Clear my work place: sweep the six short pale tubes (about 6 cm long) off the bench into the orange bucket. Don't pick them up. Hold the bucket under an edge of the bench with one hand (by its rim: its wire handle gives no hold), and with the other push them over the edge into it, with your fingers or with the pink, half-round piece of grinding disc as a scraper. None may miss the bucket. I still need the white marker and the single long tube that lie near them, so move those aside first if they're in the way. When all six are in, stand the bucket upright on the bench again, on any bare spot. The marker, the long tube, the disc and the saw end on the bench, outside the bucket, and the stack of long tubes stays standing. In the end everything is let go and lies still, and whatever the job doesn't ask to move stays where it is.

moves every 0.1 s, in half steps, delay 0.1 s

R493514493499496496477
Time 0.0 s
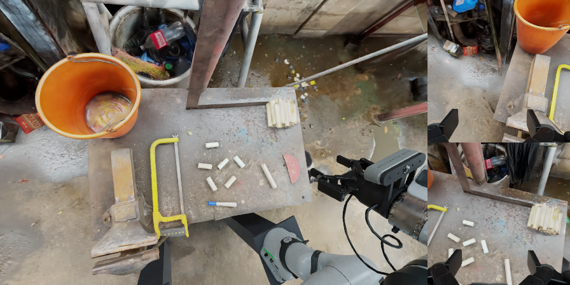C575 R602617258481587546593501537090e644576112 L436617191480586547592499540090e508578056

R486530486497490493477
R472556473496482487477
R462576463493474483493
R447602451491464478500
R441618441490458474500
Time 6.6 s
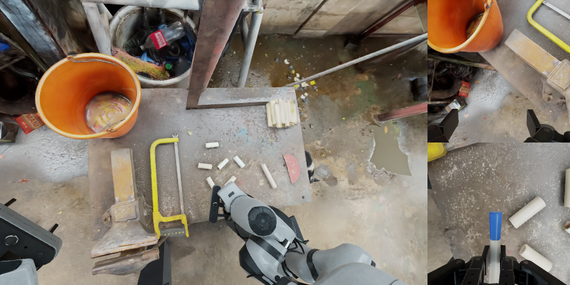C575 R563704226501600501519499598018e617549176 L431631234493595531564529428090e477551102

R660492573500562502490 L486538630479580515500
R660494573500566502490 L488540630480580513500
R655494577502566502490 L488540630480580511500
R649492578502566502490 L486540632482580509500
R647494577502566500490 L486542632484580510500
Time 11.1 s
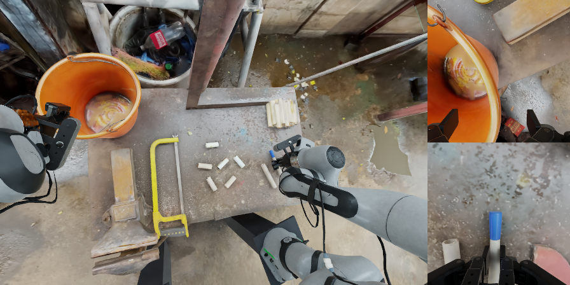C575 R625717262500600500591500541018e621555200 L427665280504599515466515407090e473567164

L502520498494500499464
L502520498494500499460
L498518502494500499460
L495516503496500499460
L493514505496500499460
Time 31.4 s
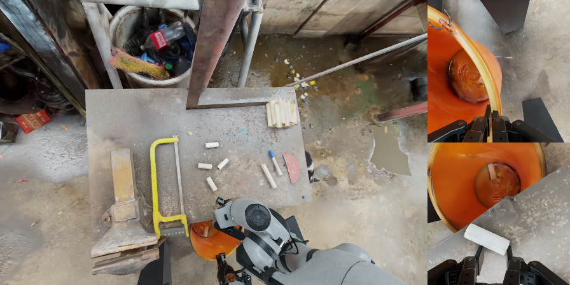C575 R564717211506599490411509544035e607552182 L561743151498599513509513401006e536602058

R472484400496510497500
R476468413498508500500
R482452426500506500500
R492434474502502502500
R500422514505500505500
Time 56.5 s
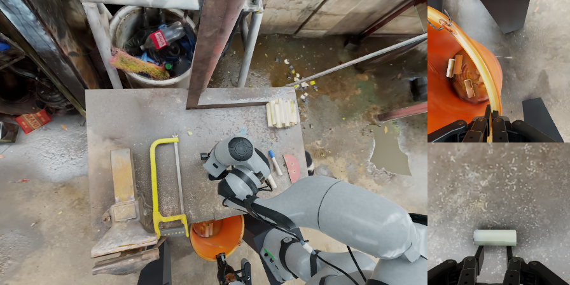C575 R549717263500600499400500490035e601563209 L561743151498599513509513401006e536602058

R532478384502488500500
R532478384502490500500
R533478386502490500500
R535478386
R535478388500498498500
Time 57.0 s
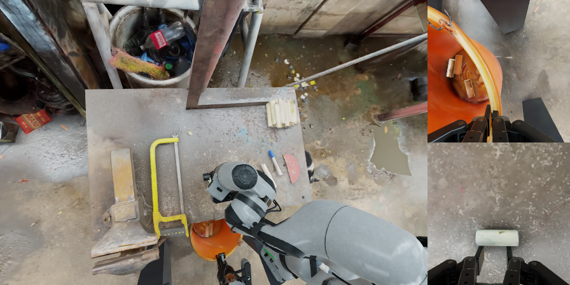C575 R552717244500600499401500483035e603558200 L561743151498599513509513401006e536602058

R535478388
R535478390
R537478391500502500500
R541480391
R544480394498502498500
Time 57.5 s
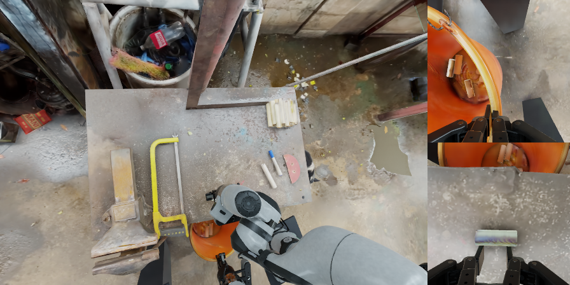C575 R555716224501600496401501483035e604554191 L561743151498599513509513401006e536602058

R547480398498500498500
R551482401493498495500
R555484404489496492500
R556484406484496489500
R556484406478496486500
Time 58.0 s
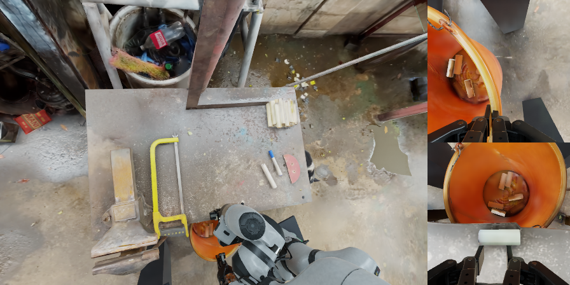C575 R560716205505599488401503485035e607552180 L561743151498599513509513401006e536602058

R548458429482496489500
R541432450485496491500
R542424505496506497500
R545422548506514501500
R560438599514528502500
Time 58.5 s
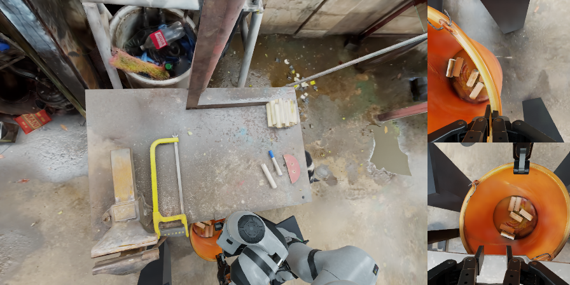C575 R565709199511597479401509486035e612550172 L561743151498599513509513401006e536602058

R581458633518538501500
R598472654520546499500
R601480659520550499500
R595482662520552501500
R586480662520552503500
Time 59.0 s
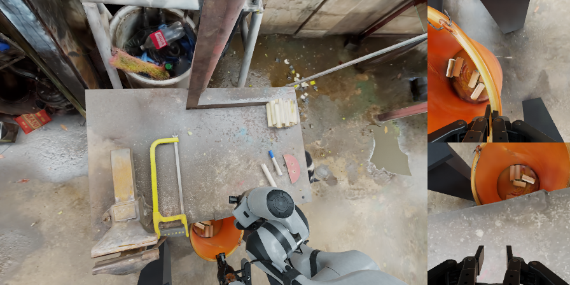C575 R579703227505599490401507515035e619549169 L561743151498599513509513401006e536602058

R576482655517550505500
R569490647513548504500
R555500621510540504500
R542506598506532503500
R525512559502518502500
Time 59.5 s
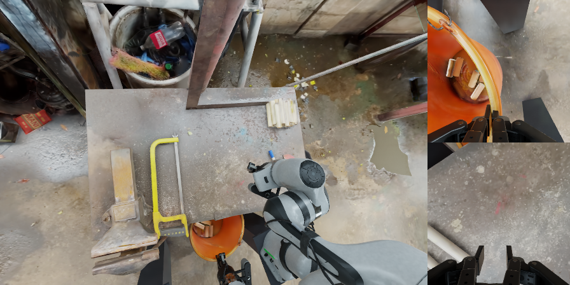C575 R591698254501600500410500544035e619549174 L561743151498599513509513401006e536602058

R513512531500510502500
R506512511
R506508503
R506506501
R506506501
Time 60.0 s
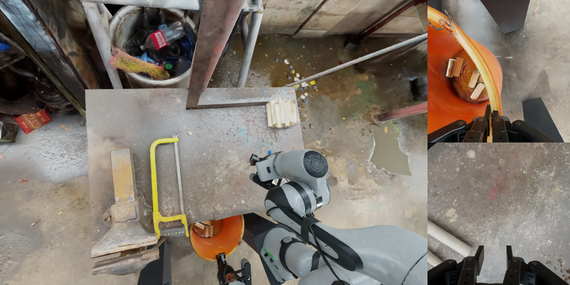C575 R592699257500600501412500547035e619550179 L561743151498599513509513401006e536602058

R506506501
R506506501
R502504500
hold
hold
hold
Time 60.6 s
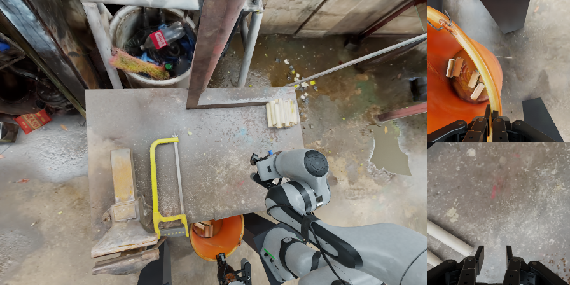C575 R593700257500600500412500548035e619550180 L561743151498599513509513401006e536602058

hold
hold
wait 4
R521490508500506500500 L501500484500498500495
R540480515500512500500 L503502468500494500495
R579460527498526500500 L504504440500490500495
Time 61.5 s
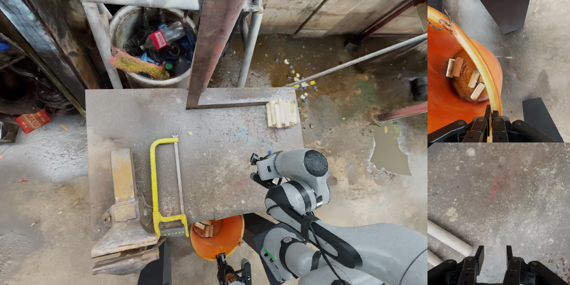C575 R594699259500600501413499549035e619550180 L561743150498599513510513401006e534602057

R608442534498534500500 L502504413500484500495
R638422537500544498500 L500506391500482500495
R652408536500548498500 L498504376500480500495
R660404525502550498500 L498500368498480500495
R659404517502552498500 L496496367496480501495
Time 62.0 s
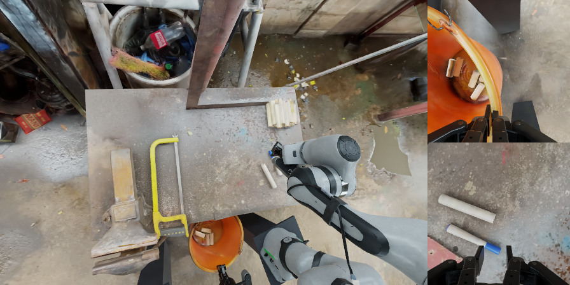C575 R619690268500600499429500570035e623549176 L564746134498599515520515403006e526601051

R657410504502552500540 L494482381495482503495
R655414494500552500540 L493472395495482503495
R655418485500552500540 L493448432495488503495
R656422479500552500540 L488430462495492503495
R646428474500548500529 L487406484493494503495
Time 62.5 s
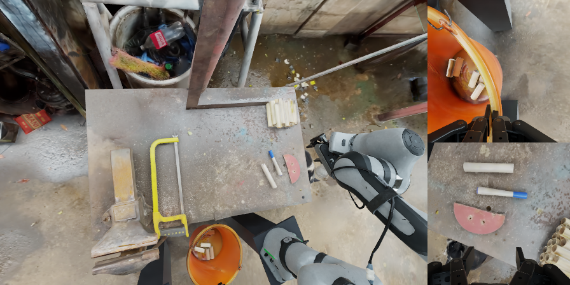C575 R652676270501600500456500590074e626549170 L565743118497599516528516405006e514593048

R637432470500544500516 L483392491493496503495
R608442473500536502500 L478366488491496503495
R581452477500530502500 L471350481491496503495
R541466485500520502500 L464338474489494502495
R512478490500512502500 L455338468487494504495
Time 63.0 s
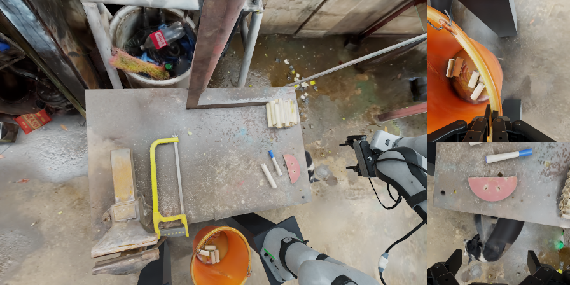C575 R676667266501600500477500597090e628549169 L567716122499598517530517406006e498578055

R493488493 L450342473489496506495e307462526
R487490492 L456338486495496507495e311514493
R487492492 L467326505503498505495e327554465
R487492492 L480314523512496502495
R489490494 L484310536518496501495
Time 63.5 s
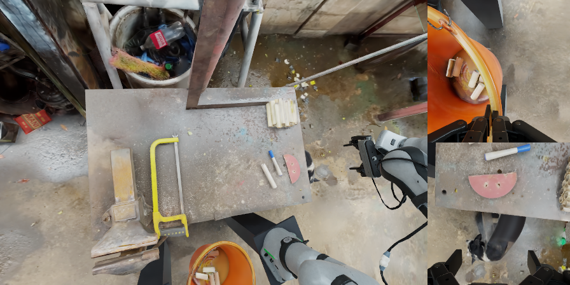C575 R676667266500600500480500598090e628549168 L560688114496600504531505405006e469570061

R490490496 L485308540520494501495
R490490498 L483308540520494501495
R494492499 L483310540518492503495
R496496497 L473324562515498505495
L465338585515504505495
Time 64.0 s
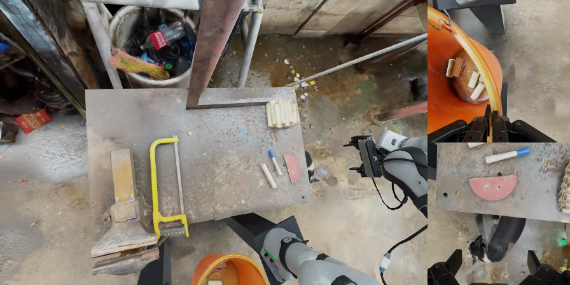C575 R675666266500600500480500598090e628549167 L558654116499600506530506405006e455579056

R501502496 L454386630513518506495
R498504498 L444428665513528506495
R498504498 L436462688511536506495
R498504498 L435484696511538508495
R498504498 L436494698511540508495
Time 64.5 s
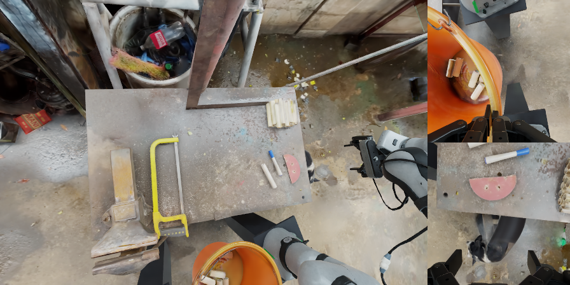C575 R675665265500600500480500598090e628549167 L550640139503600509510509401006e455577059

L439498697509540508495
L443498695509542510495
L447496698509542510495
L453494695509540510495
L462492690509538510495
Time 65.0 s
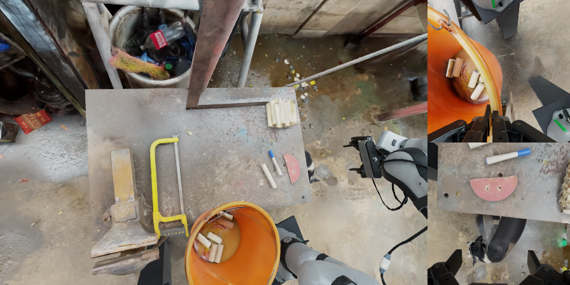C575 R675666265500600500480500598090e628549167 L539642170507599510481511402006e461567068

L475490686511536510495
L485488686510536512495
L494496680510534512495
L501502675510532512495
L501524650510524512495
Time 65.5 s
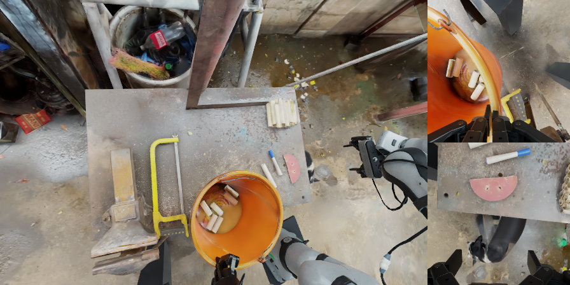C575 R675666265500600500480500598090e628549167 L537644195510599511458515410006e470555085

L497542625508518512495
L493556590509510510495
L489562567507506509495
L485554550509504508495
L481548543509502508495
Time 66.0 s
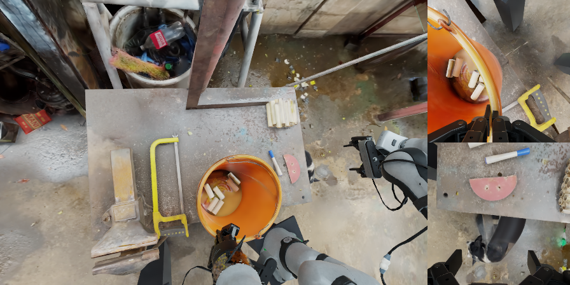C575 R675666265500600500480500598090e628549167 L540656206509599511452514414006e477550100

L479542539509502508495
L480536537509502508495
L482528537509502508495
L482524537509502508495
L482518535509500508495
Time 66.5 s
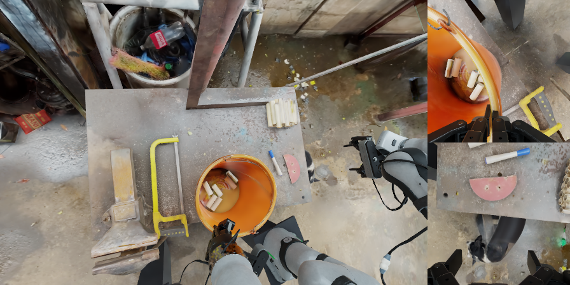C575 R675666265500600500480500598090e628549167 L540663207510599512452515414006e479549103

L480514533507500507495
L481512531507500509495
L479510531505500509495
L479510531505500509495
L481510531505500509495
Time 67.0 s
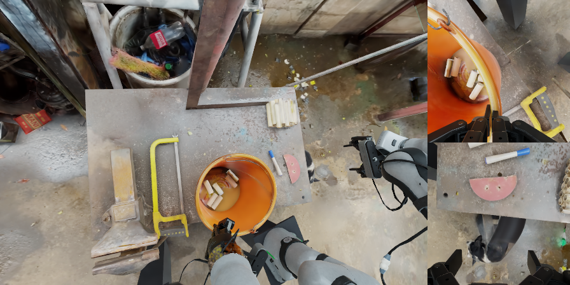C575 R675666265500600500480500598090e628549167 L539664207509599513451516414006e480549104

L483508528505500507495
L490506521
L496502513
L501498506
hold
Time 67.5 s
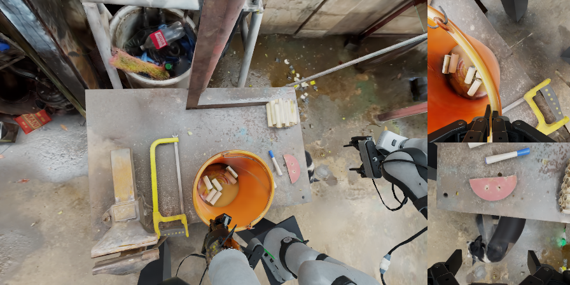C575 R675666265500600500480500598090e628549167 L537665211506599515451517415006e481549105

hold
hold
L501498496
L501498496
L501498496
L501498496
L501498496
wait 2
